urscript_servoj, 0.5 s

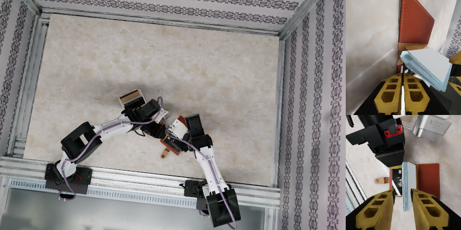R joints 21 73 41 -42 -21 -32, 204 -158 75, 10 42 -90, 84 -52 -15, 29. L joints -45 120 71 -16 40 -34, 215 -92 16, -26 -65 -71, -28 -65 70, 0. Camera 55 -150 1451, 18 2 -98, 11 -99 0
servoj([0.3624, 1.2719, 0.7173, -0.7335, -0.3733, -0.5532]) # right
rq_move(175) # right
servoj([-0.7929, 2.1028, 1.2377, -0.2863, 0.6984, -0.5905]) # left
rq_move(255) # left

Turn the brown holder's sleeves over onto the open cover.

servoj([0.3603, 1.2686, 0.7455, -0.7455, -0.3743, -0.5535]) # right
rq_move(174) # right
servoj([-0.7935, 2.1014, 1.2243, -0.2949, 0.6884, -0.5961]) # left
